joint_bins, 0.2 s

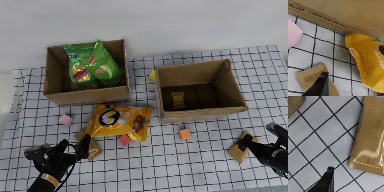R joints -8 63 -33 -1 49 29, 197 -339 111, 22 -6 -97, -61 -79 -9, 100. L joints 19 61 -12 79 -32 -93, 267 262 137, 80 -29 -53, 3 -86 51, 100. Camera 176 45 759, 35 -3 -93, -6 -100 1

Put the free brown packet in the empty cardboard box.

121 156 113 131 137 136 255 134 139 115 155 117 100 255
